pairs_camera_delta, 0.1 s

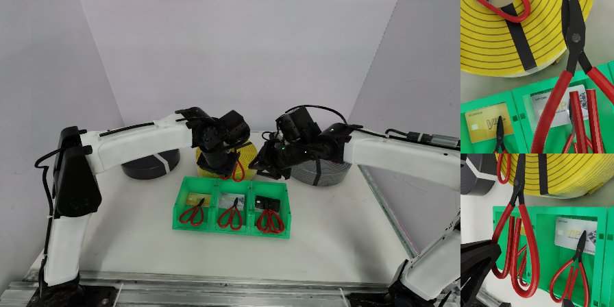R 75 43 647, -61 31 73, 74 55 39, 30. L -26 50 685, 10 40 91, 93 28 -23, 8. Camera 662, 1 -76 -65

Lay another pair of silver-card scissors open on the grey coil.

R: position x=-22 y=+4 z=+19 rotation rx=-0.4 ry=-2.7 rz=+2.2 grip=+1 | L: position x=+0 y=+0 z=+0 grip=-8
